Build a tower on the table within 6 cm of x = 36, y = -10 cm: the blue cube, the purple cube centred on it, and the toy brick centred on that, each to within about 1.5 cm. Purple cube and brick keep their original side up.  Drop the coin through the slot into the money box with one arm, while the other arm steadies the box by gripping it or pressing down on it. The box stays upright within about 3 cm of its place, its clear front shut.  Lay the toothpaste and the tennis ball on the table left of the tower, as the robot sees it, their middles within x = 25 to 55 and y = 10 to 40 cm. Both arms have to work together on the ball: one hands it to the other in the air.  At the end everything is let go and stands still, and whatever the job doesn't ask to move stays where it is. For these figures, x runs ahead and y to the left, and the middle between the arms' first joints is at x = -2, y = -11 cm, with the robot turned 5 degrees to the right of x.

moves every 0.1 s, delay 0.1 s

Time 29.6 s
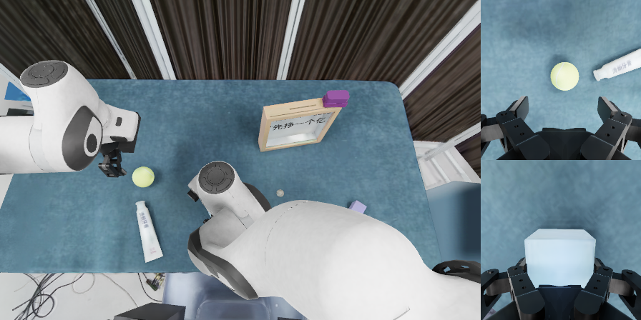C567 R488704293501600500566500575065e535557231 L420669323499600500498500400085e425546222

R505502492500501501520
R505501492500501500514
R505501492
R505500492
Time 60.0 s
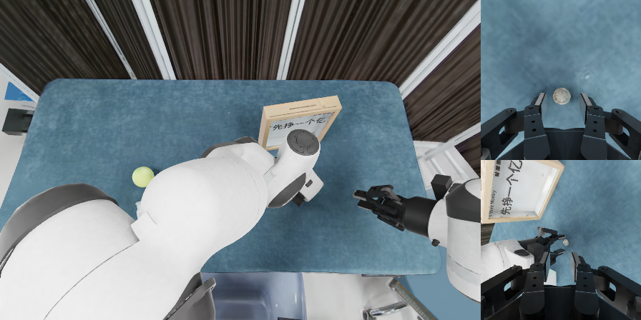C567 R572660293448573545554569451028e559545181 L532709311501600497430499429042e467571249

R496496498503500501500 L501498507503499501500
R497496498503499500500 L500494507503499501500
R498496498 L499494506503499502500
R499496499 L499494505503499502500
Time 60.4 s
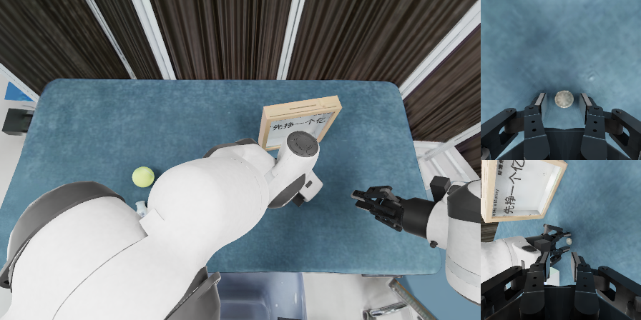C567 R571659293447571546553570453028e559545180 L532710312501600498430500429042e468572250

R499497500 L499495505503499502500
L499495503
L499496502
L499497500
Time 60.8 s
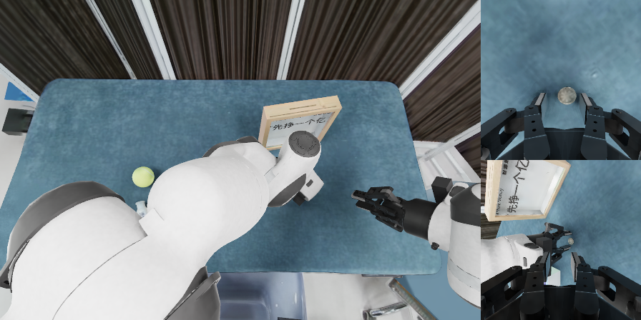C567 R571658293447571547553571453028e559545179 L532709313500600500430500428042e468572250

L499497499
L499497498
L499498498
L499498498
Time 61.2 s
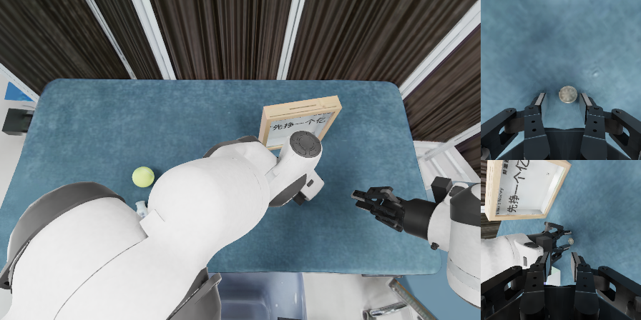C567 R570658293447571546553571454028e559545179 L532709314500600500430500428042e468572250

L498499498
L498499498
R501501500 L497500498
R501501500 L498500498
R501501500 L498500498
L498500498
L499500498
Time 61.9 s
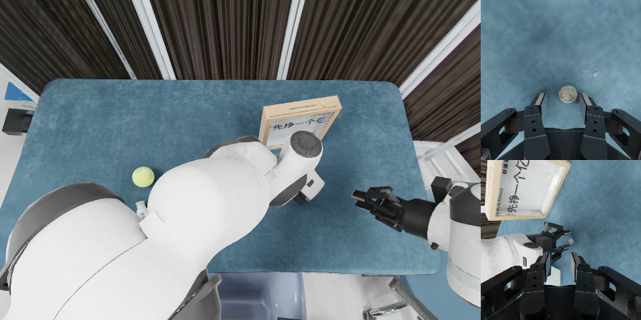C567 R570658293447571547553571454028e559545179 L532709313500600500430500428042e468572250

L499499499
hold
hold
hold
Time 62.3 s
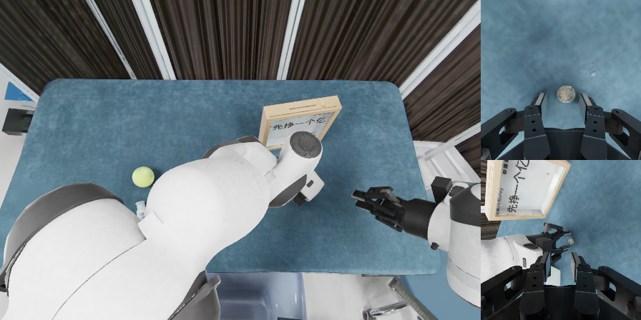C567 R570658293447571547553571454028e559545179 L532709313500600500430500428042e468572250

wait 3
L500504501
L500507502
L500507503
L501509503
L501511503
L502513503
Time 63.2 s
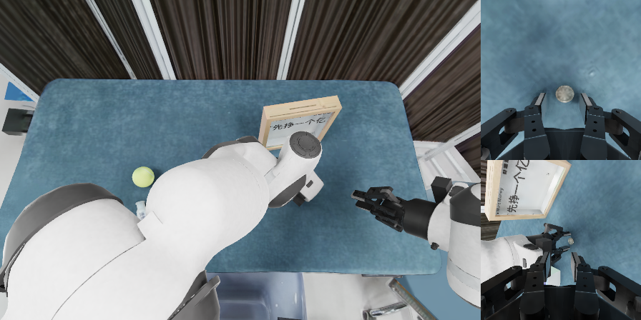C567 R570658292447571547553571454028e559545179 L531709313499600500430500428042e468572250

L502514504
L503515505
L504515505
L504515506
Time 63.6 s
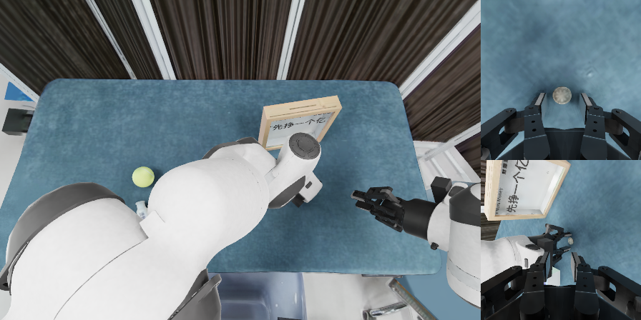C567 R570659292447571546553571453028e559545179 L531710312499600499430499428042e468572250

R500500500 L500500500500500500500
hold
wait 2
L500500500500500500460
L500500500500500500460
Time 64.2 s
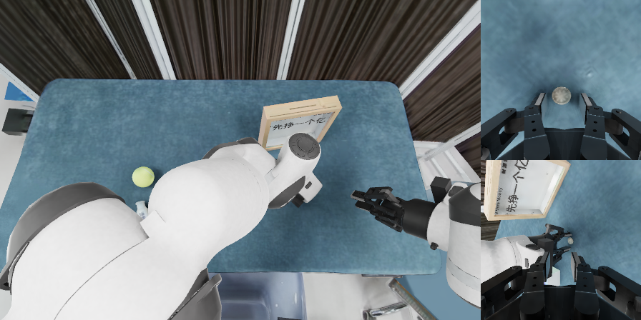C567 R570659292447571546553570453028e559545179 L531710312499600499430499428041e468572250

L500500500500500500460
L499502499500500500475
L500502500500500500478
L500502500500500500478
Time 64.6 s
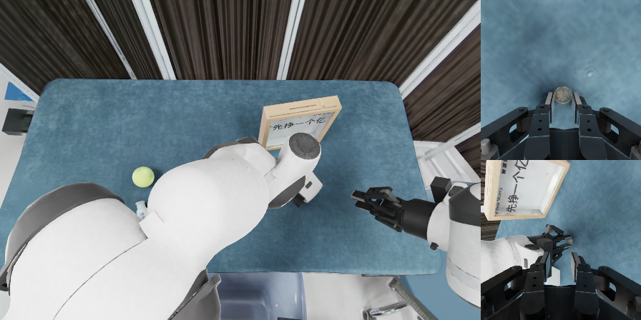C567 R570659292447571546554570453028e559545179 L531710312499600499430499428023e467571250

L500502500500500500478
L500502500
L500502500
L500502500
L500502500
R493501503 L500494500497500496490
R486502507 L500485500493499493490
R474504512 L499471501488499487490
R464506517 L499457502484499482490
R457508520 L499446504482499479490
R456509520 L500441505482499478490
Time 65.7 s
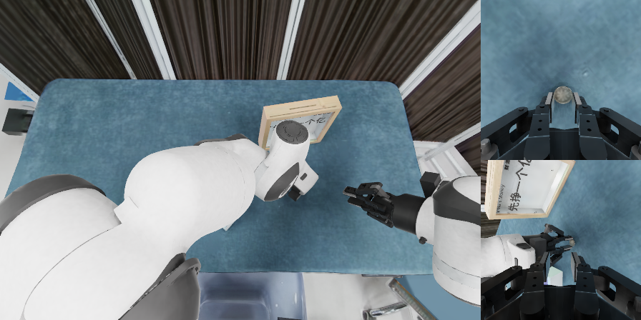C567 R563659296447571546554570454028e558545181 L529703312511598486432497427023e460569253

R457510520 L503440504482499478490
R459509520 L507442503482499477490
R462508521 L510445503483499477490
R466506521 L511451504485499478490
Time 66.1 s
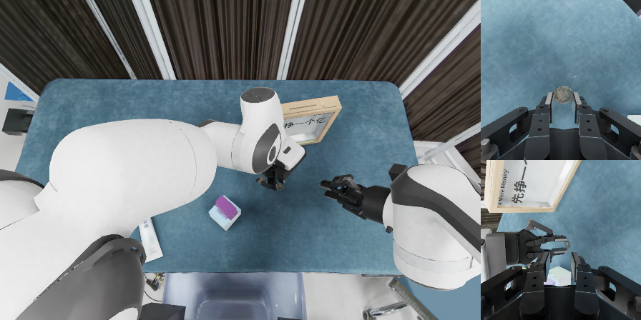C567 R550662301447572545554570453028e557545185 L527688313529591469433496426023e450565254

R472505520 L512458505487500481490
R478504518 L512464505489500483490
R482504516 L513468505491500485490
R485503514 L514471505493500486490
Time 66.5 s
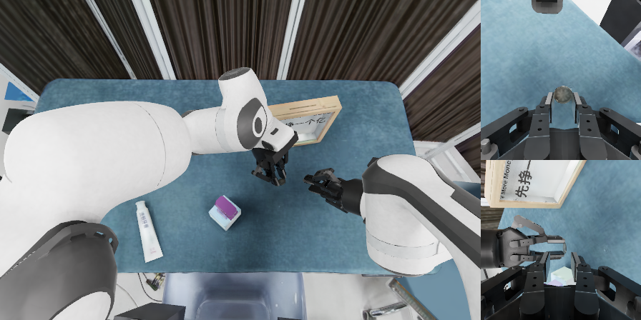C567 R542663305447572545554569452028e556544190 L526679313540582459433495426023e445564255

R487502512 L514474505494500487490
R489502511 L514477506495500488490
R490502511 L513478506495499488490
R490502510 L513478507496499488490
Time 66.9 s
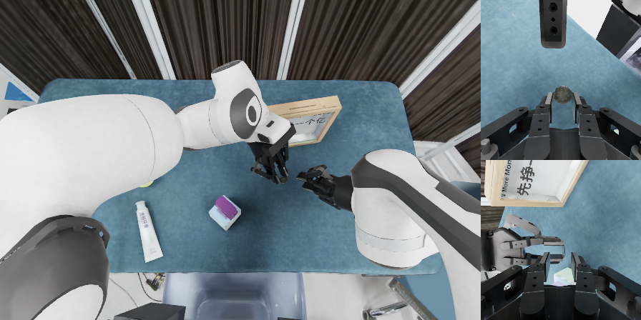C567 R539663306447572545553569452028e556544192 L527675313544578455434494425023e443564255

R490502510 L512478507496500488490
R491502509 L512480507497500489490
R493501508 L512483507498500490490
R496501508 L513486507498500491490
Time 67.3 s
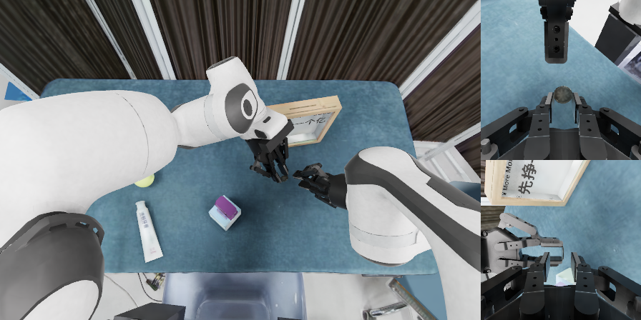C567 R537664307447572545553569452028e555544193 L527673313546575453434495425023e442564255

R497500507 L513487507499500491490
R498500506 L513488507499500491490
R498500506 L513488507499500491490
R498501505 L510491507499500493490
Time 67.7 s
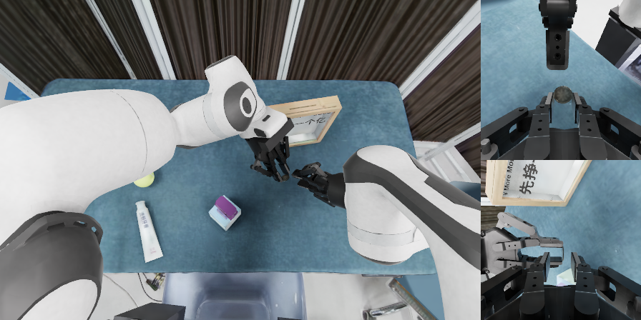C567 R537664308447572546553570452028e555544194 L528671313549573453434497425023e442564256

R499501504 L507495505499500496490
R500501502 L504499503
L502501501
hold
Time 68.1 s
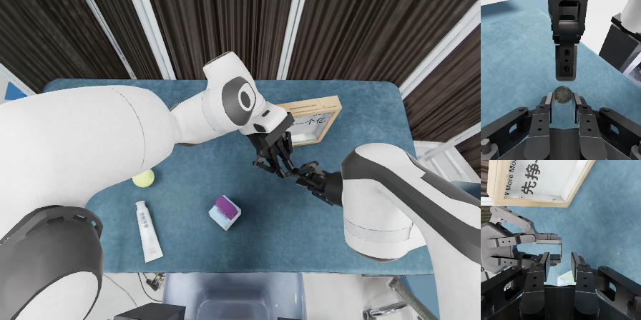C567 R536664309447571546554570453028e555544195 L530669315552571452433499425023e441565257

R502499500
hold
hold
R499499499
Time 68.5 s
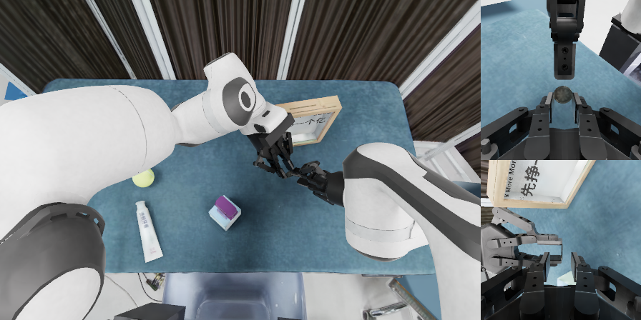C567 R537664309447571546554570453028e555544196 L530670315552571452433499425023e442565257

R498499499
R499499499
hold
hold
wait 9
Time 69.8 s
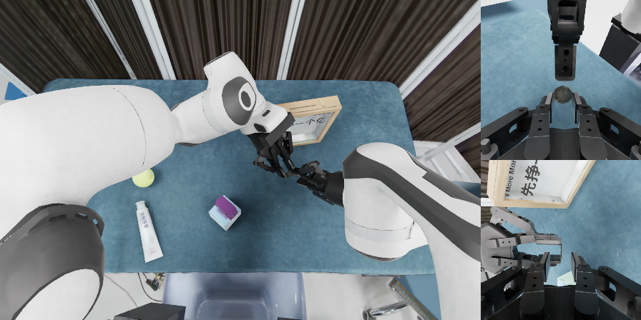C567 R536664309447571546554570453028e555544196 L530669315552571452433499425023e442565257

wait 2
R497503502
R495506504
R493510506
R492513508
R493513507
R495512507
